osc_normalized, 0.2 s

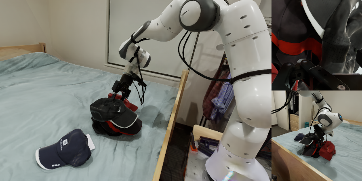R 584 -119 152, 8 62 -78, 21 75 63, 80. Camera 197 531 565, 35 -84 -41, -90 -42 9

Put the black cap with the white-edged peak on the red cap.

[0.005, 0.018, -0.026, 0.001, 0.008, 0.004, -0.81]
